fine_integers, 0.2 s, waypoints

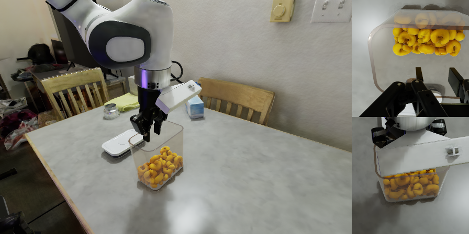R 561 -37 146, 0 18 -98, -99 -10 -2, 42. Camera 273 -428 451, 63 62 -46, 68 -73 -6
56121,-3665,14599,-22273,20128,1876,4160

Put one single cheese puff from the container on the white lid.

56557,-3265,10467,-22352,19810,1828,4191
